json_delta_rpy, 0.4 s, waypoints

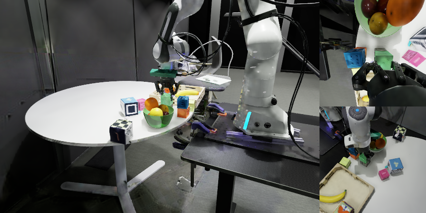R 451 -136 88, 0 0 -100, 99 12 0, 49. Camera -56 918 511, 43 -82 -37, -89 -46 0

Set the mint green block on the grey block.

{"arm": {"position": {"x": 0.7, "y": 0.3, "z": 0.3}, "rotation": {"roll": 0.0, "pitch": 0.0, "yaw": 0.6}, "grip": 1.00}}
